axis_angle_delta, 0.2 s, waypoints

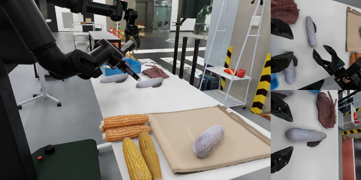R 491 103 61, 68 25 -69, 23 -96 -13, 72. L 515 276 197, -6 -56 -83, -100 6 3, 37. Camera 189 -874 426, 26 88 -40, 96 -28 0

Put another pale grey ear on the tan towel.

right position: 1.6 0.5 -1.7; rotation: -0.87 -0.21 0.44 0.1; gripper: 7.2
left position: 0.0 0.0 0.0; rotation: 0.60 -0.08 0.80 0.1; gripper: 3.6
